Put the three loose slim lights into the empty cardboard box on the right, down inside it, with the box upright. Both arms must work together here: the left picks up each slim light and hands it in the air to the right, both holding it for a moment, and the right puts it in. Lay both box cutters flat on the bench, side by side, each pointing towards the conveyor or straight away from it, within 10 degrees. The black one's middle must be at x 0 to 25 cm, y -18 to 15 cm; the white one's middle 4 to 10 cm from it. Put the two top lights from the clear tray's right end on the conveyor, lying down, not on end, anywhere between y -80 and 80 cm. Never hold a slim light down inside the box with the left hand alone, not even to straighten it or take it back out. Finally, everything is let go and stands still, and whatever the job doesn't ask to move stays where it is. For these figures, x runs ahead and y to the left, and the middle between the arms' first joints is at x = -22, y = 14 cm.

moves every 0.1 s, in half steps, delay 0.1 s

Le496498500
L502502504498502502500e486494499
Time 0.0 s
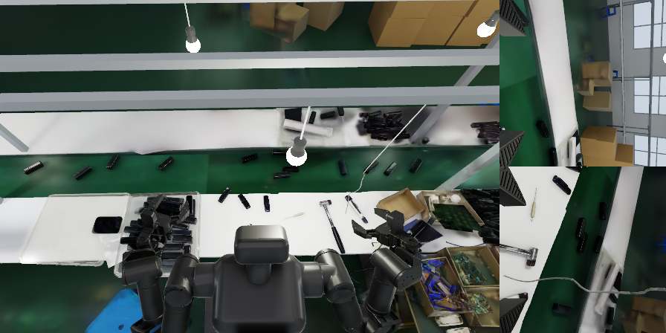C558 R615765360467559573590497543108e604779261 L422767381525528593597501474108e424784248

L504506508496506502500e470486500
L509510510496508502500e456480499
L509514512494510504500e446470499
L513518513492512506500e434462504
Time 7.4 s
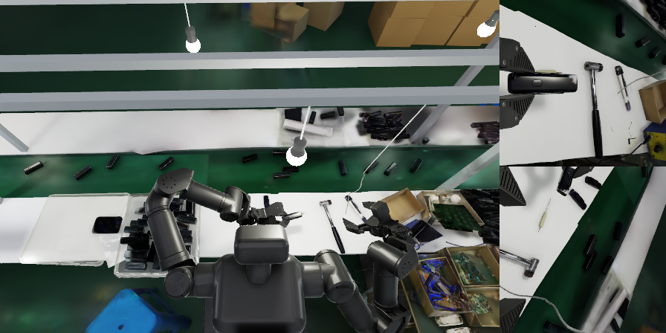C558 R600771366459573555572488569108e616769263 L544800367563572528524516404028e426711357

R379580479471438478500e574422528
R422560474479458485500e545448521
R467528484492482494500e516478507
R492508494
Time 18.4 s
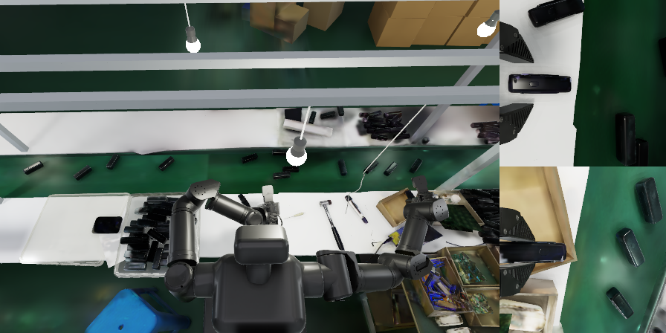C558 R708814396524586545594468511027e632752305 L523827393496589546600499509052e446737360

R496534498 L502510500
R498532498 L502510500
R498532500 L502508500
R498534498 L502510500e496518496
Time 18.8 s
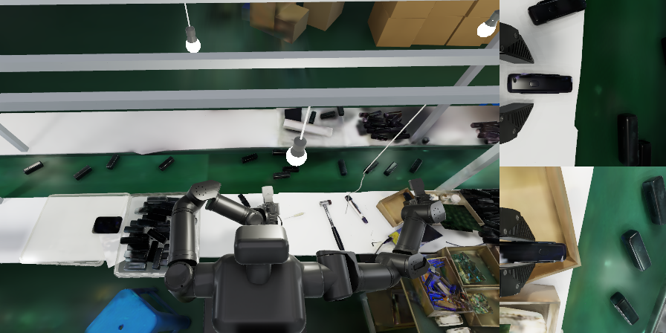C558 R708821396524586545594469511027e631753306 L523829393496589546600500509052e447739360

R498534498 L502510500e496518496
R498522498 L500506498
R496520498 L500508500
R498524500 L500512502
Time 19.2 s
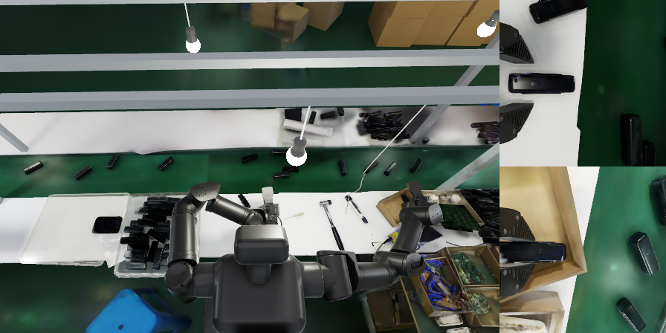C558 R708825396524586545594468511027e630755307 L523830393496589546600499509052e446741359

R496524498 L500514500
R496516498 L502512500
R498506502500500500514 L504508500500500500463
R498506500500500500510 L502502500500500500463
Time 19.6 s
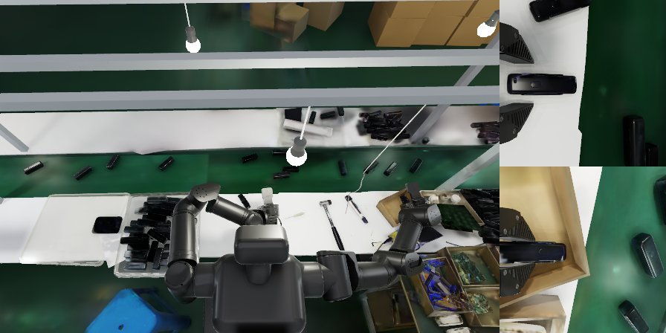C558 R708828396523586545594469511028e629755308 L523833394496589546600500509043e447742359

R498504500500500500507 L502500500500500500473e494514496
R498504498 L502500500500500500488e492514496
R498496498 L502492500500500498488
R498486498 L500484500500500500488
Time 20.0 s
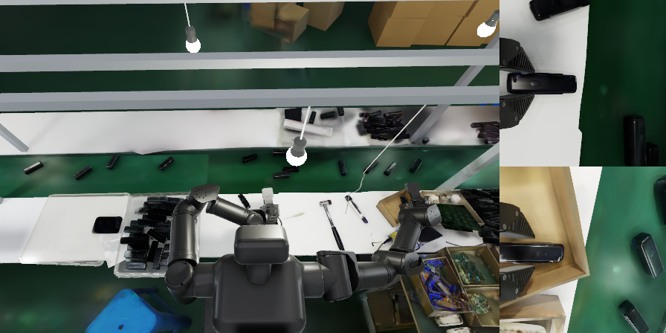C558 R708827396524586545594468511036e630755308 L523832393496589546600500509028e446743358

R498478500 L500484500
R500472500 L502486502
R500474500 L502488500
R500478500 L500490502
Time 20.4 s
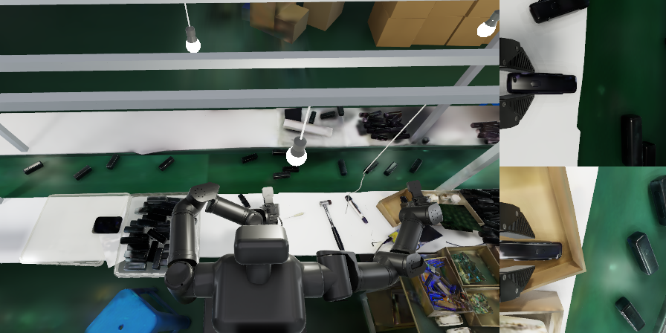C558 R708823396524586545594468511036e630754306 L523830393496589546600500510028e446742359

R500480500 L500492500
R498482500 L500492500
R500482500 L502492500
R500484498 L500492502
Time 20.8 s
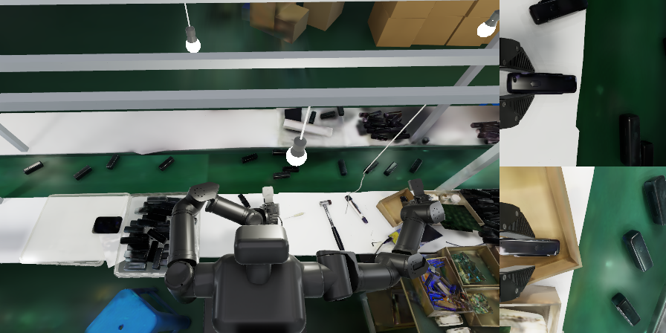C558 R708819396524586545594468511036e631753305 L524829393496589546600500510028e446741359

R500486498 L500492500
R498488500 L500492500
R498490500 L502494500
R500490500 L500494502
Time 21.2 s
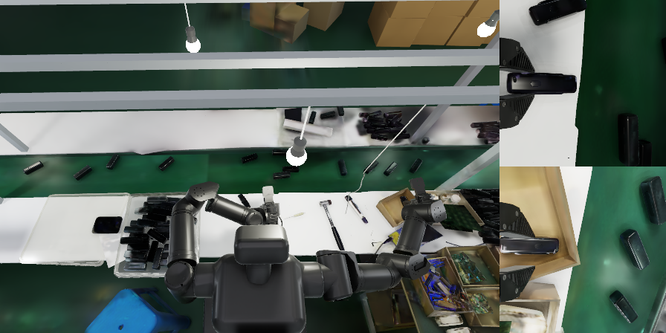C558 R708817396524586545594468511036e632752305 L524828393496589546600500510028e445741359

R500482498500500502540 L500486502
R498472498500500502540 L500478500
R500470500500500500531 L502476500
R500486500500500500513 L502486502
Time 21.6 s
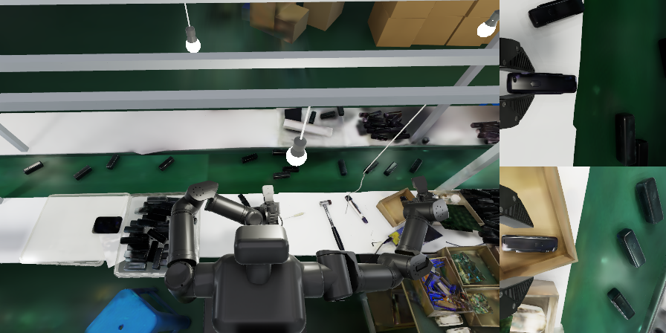C558 R708812396523586545594469511073e632751304 L523825393496589546600500510028e445740359

L500494502
hold
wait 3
L510492503504506498490e494498500
L533474512512522491490e488486503
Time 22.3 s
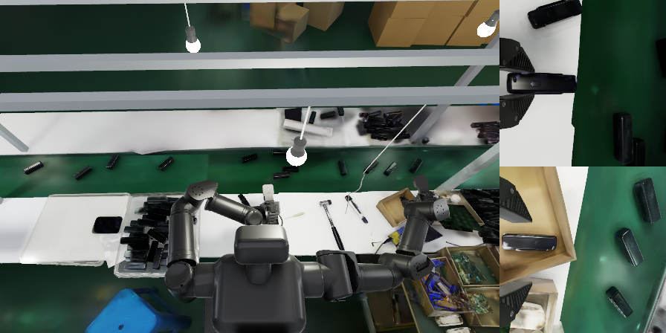C558 R708812396523586545594469511076e633751304 L524824394497588547600499508028e444738360

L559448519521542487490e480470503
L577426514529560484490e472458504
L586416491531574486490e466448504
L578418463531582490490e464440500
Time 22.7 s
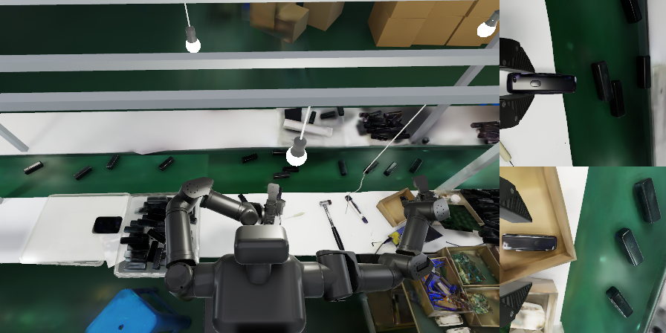C558 R708812396523586545594469511076e633751304 L541810395529577557593490465022e439731360

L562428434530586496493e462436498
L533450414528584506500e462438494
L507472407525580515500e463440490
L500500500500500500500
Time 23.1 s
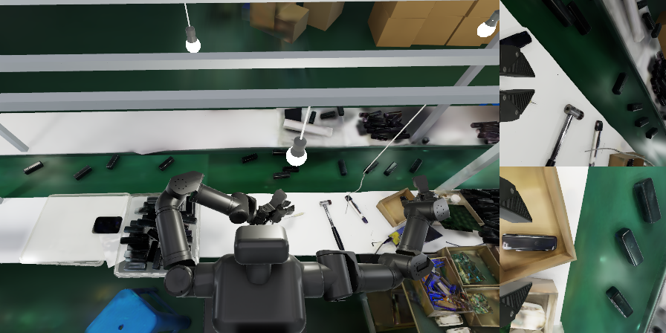C558 R708812396523586545594469511076e633751304 L550799378561567542553504416016e432721359

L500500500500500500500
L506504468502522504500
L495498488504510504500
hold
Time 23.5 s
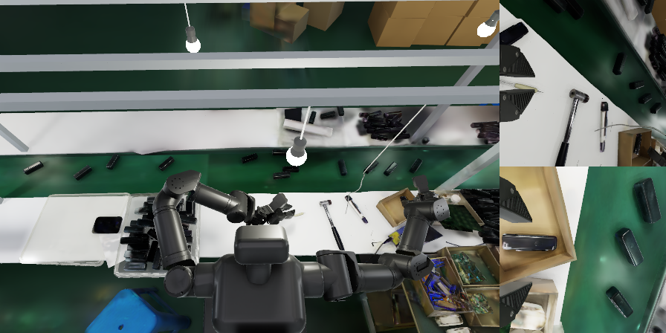C558 R708812396523586545594469511076e633751304 L551799378561567542553504416016e431719359

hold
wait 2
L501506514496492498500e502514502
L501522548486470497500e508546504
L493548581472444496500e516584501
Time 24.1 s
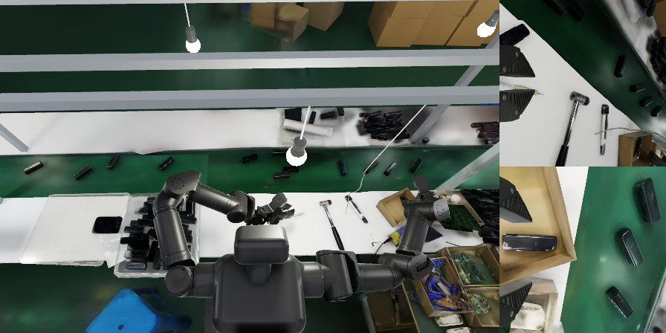C558 R708812396523586545594469511076e633751304 L550801382557569545561501421016e432724359

L479578585458428498500e522608495
L462602564450426503500e521614487
L456600537454438505500e519600481
L469572514466460502500e511566483
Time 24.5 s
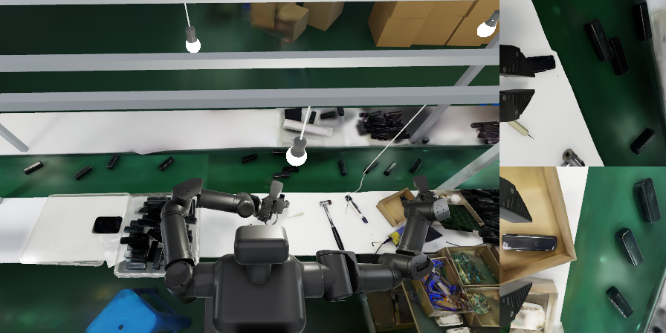C558 R708812396523586545595469511076e633751304 L541819396532584543592484463016e435741358

L490530503486484499500e506528492
L502504500
hold
hold
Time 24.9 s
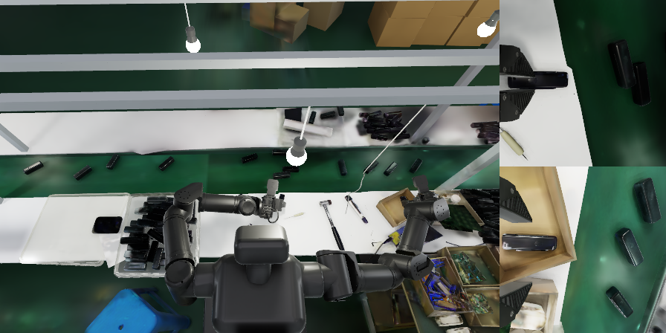C558 R708812396523586545594469511076e633751304 L540823396529587540594482471016e436747356

hold
hold
L502508500500498500535
L502518500500496500535
L500524500498494502526
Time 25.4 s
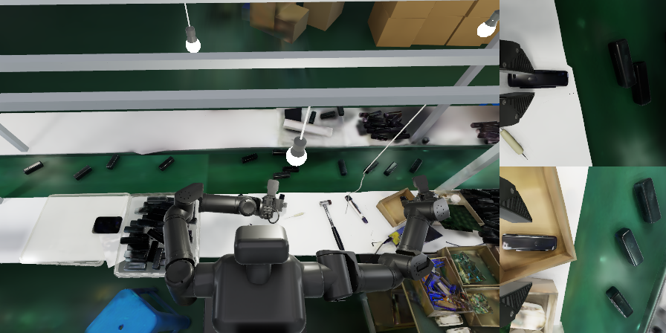C558 R708812396523586545594469511076e633751304 L541824396529587541594482472041e436748356

L498526498498494502510
L500530500
L498536500
L498526500
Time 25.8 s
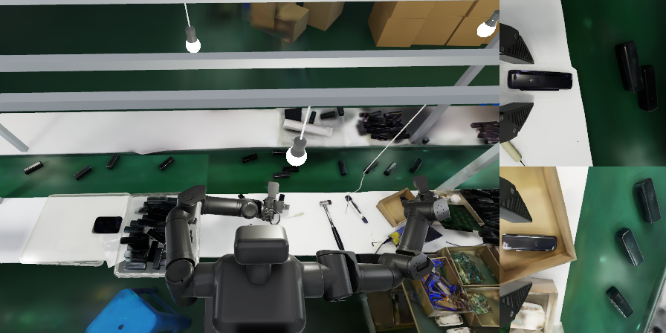C558 R708812396523586545595469511076e633751304 L541830396527587541595482474050e438751355

L498516500
L500508500500500500464
L500506500500500500464e498514494
L500502500500500500473e496514494
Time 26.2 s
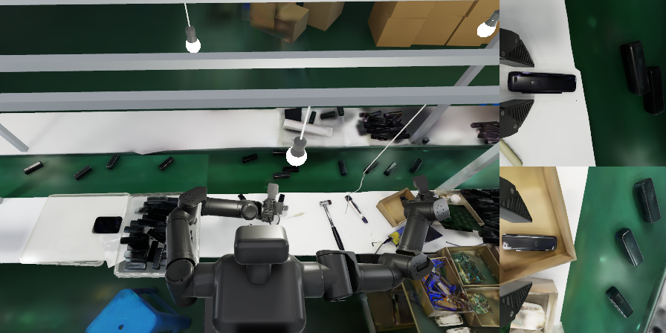C558 R708812396523586545595469511076e633751304 L541832396527587541595482474028e438752355

L498502502500500500488
L496494502500500500488
L496486502500500500488
L498460502
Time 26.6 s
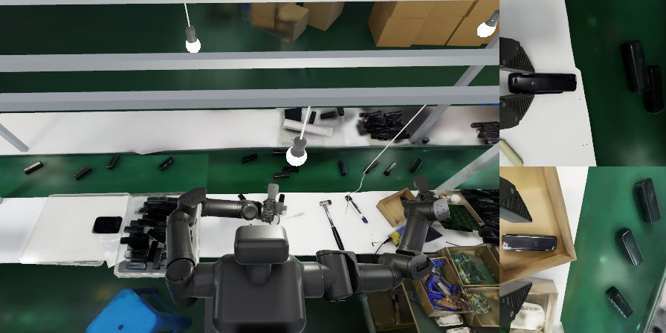C558 R708812396523586545595469511076e633751304 L540831396527587541595483474028e438752354

L502440502
L502456504
L502484504
hold
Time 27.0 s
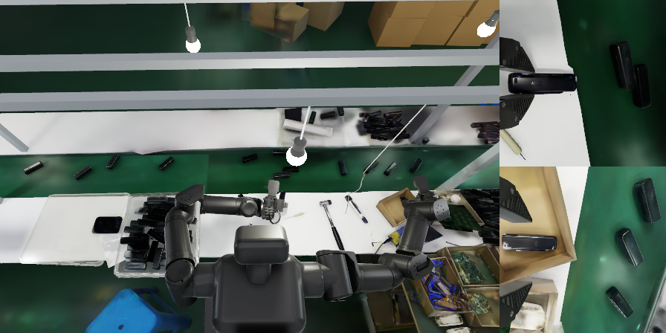C558 R708812396523586545595469511076e633751304 L541824396528587541595482474028e436749355

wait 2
L506486502504506498490e498492502
L526456501518524495490e493466510
L545420489536546494490e487432519
L550402465544566495490e483402521
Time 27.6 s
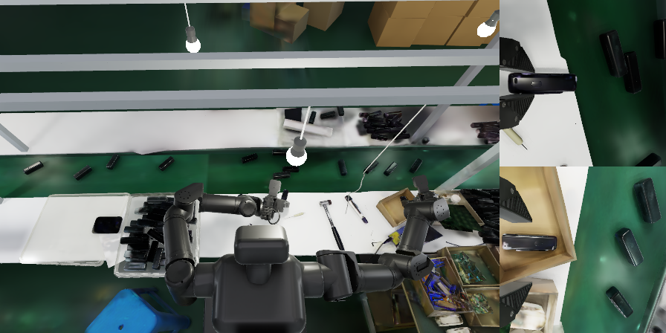C558 R708812396523586545595469511076e633751304 L546815395538580546588484456028e435742357

L536406434544578499490e477380515
L509428411543582508490e476372507
L482456397535578516490e478376495
L458480400525568521490e479390487
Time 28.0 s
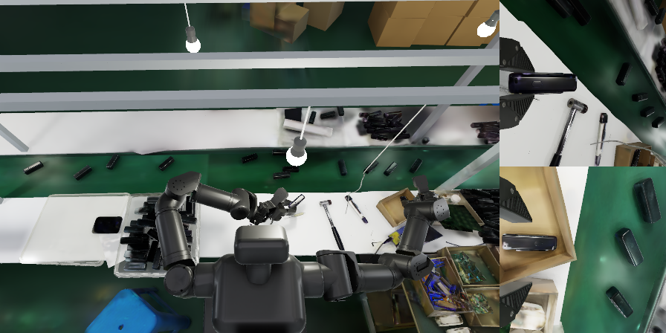C558 R708812396523586545595469511076e633751304 L551800378562569538548505412028e431720359

L449494421517552519490e483412483
L459500454511530513490e489446487
L481502483504510506490e496478494
L496500496
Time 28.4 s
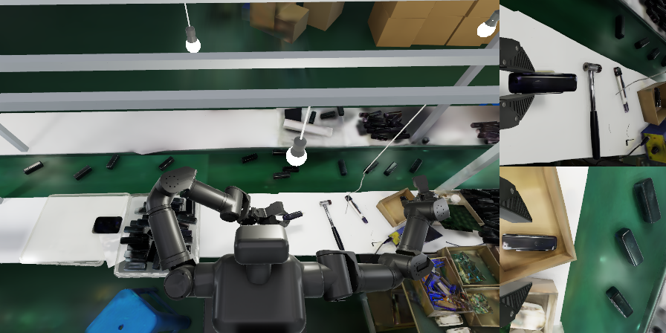C558 R708812396523586545595469511076e633751304 L544799367563572528524516404028e428707357

hold
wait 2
R494500502500498500500e500500498
R476500505500492502500e501502490
R450498507498486506500e503504482
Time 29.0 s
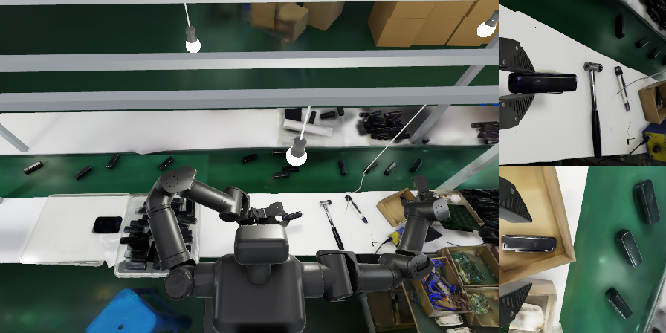C558 R706812397521587545594470513076e633751303 L544799367563572528524516404028e428706356

R426498506499480510500e502506472
R404498504499474514500e504506464
R385498495495470514500e503504456
R369496484493466514500e503502452
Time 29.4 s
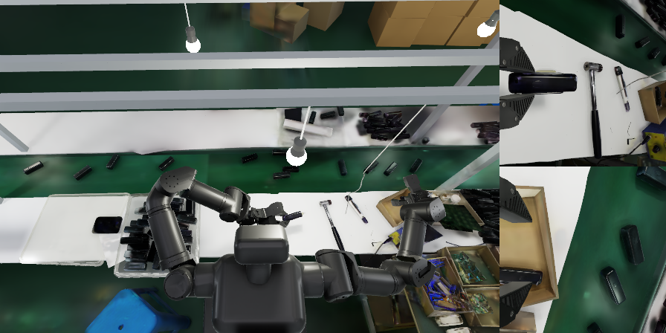C558 R686811398505589546593480530076e634752296 L544799367563572528524516404028e428706356

R354494470491460517500e505498446
R347492451487458519500e505492444
R342490437485458517500e505488444
R343488423483458515500e505482444
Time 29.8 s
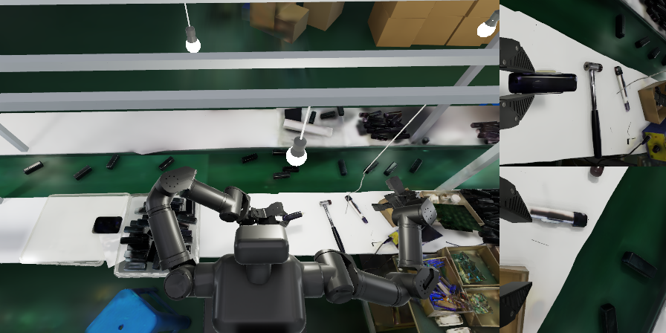C558 R654809389479591536582495558076e635750286 L544799367563572528524516404028e428706356

R349488411481458515500e505478446
R360488404479460513500e503474452
R374488401479464511500e503474456
R392486404480468509500e502474462
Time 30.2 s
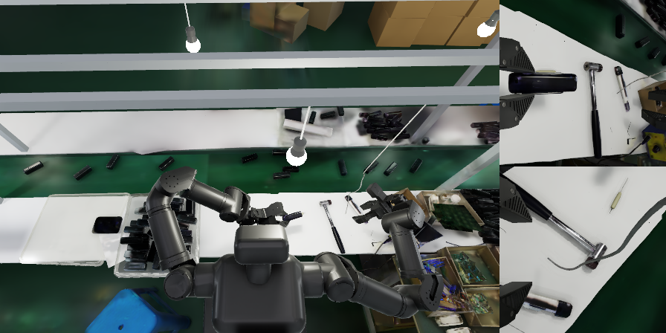C558 R623806370462591514561513578076e635746276 L544799367563572528524516404028e428706356

R415488415484472507500e502478468
R438492435488480505500e501482478
R464496460492488502500e501488488
R487498485496496500500e500496496
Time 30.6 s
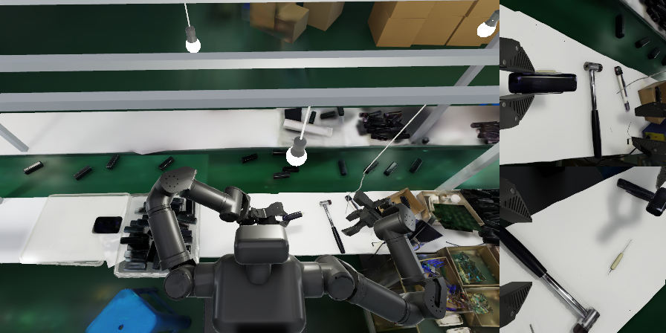C558 R610804357457590500548523585076e636743271 L544799367563572528524516404028e428706356

hold
hold
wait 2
R487498513504494498500e503498510
R448494541514478495500e510490537
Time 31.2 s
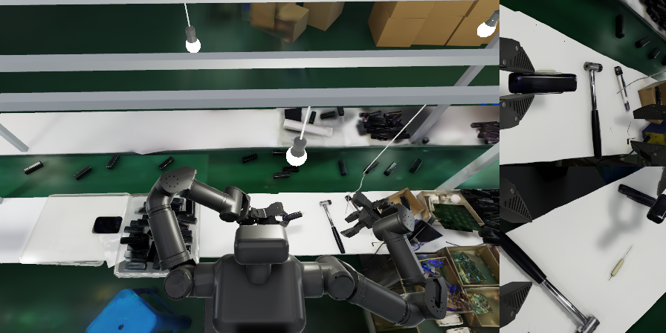C558 R609804357458591500547522585076e636741274 L544799367563572528524516404028e428706356

R396486572524458493500e520476571
R352480579531442490500e522460599
R327476564535436488500e518442611
R324478532531436490500e510428610
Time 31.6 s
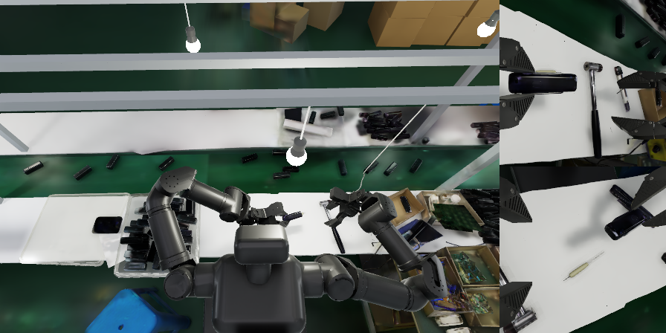C558 R581800372463593506515500599076e639734288 L544799367563572528524516404028e428706356

R344484499527440490500e502418598
R378492477522452491500e496416578
R414500465512466493500e491430557
R452504471506480498500e492454533
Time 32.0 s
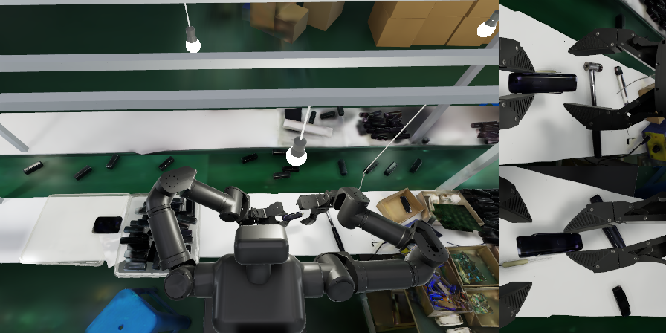C558 R555798370465593508480484597076e640721304 L544799367563572528524516404028e428706356

R485500489504492498500e497478510
R498496502
hold
hold
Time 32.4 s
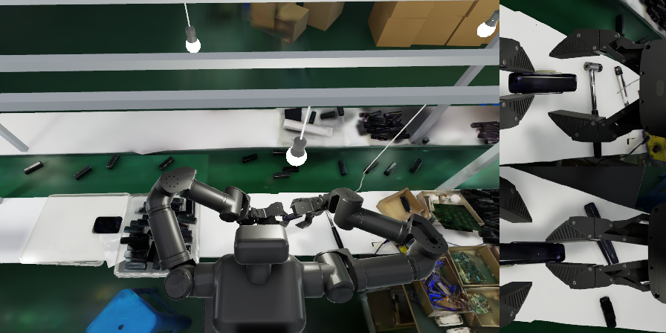C558 R553798368466594508476483596076e639716307 L544799367563572528524516404028e428706356

hold
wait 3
R502498502500498500460
R502496502500498500460
R502496502500500502460
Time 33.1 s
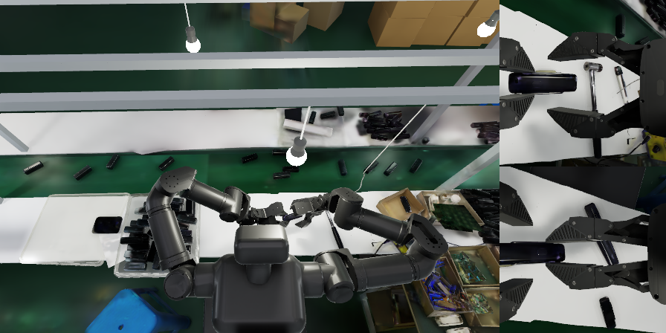C558 R553798368466594508476483595049e639716307 L544799367563572528524516404028e428706356

R502498500500500502466
R500500498498500500477
R500500498498498500487e498494504
R500500500500498500487
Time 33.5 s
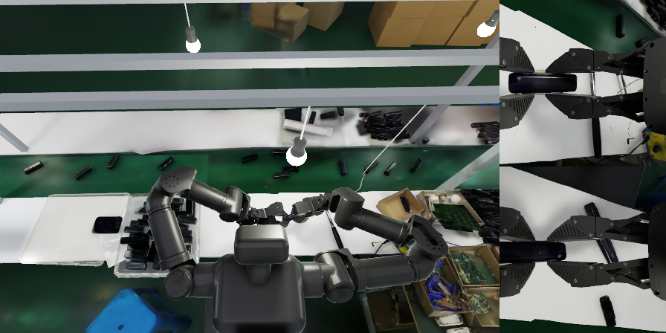C558 R553798369465593508476483595028e639717306 L544799366563572528524516404028e428706356

R500500500500500500487
hold
hold
hold
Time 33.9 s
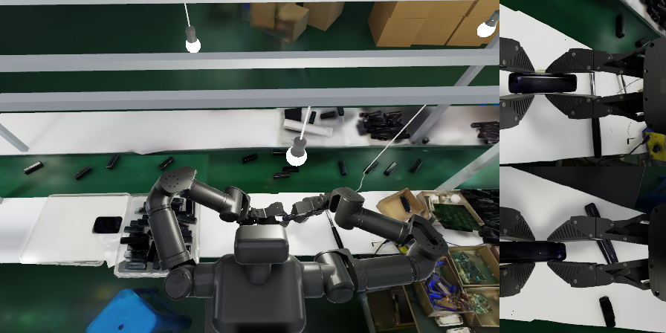C558 R553798369465593508476483596028e639717306 L544799366563572528524516404028e428706356

L500500502500502500540
L500500500500500500540
L498500502500500500537
L500500498500500500519
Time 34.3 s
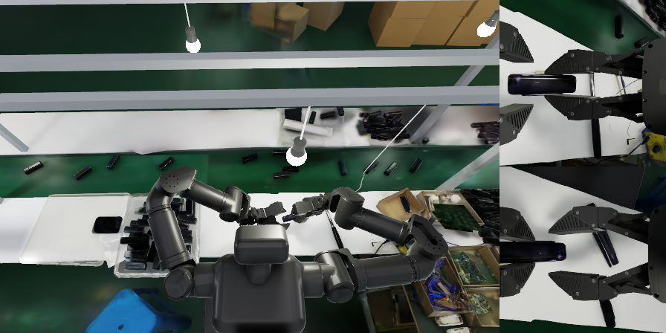C558 R553798368465593508476483596028e639717306 L544799367563572528524516404065e428706356

L500500500500500500508
hold
hold
hold
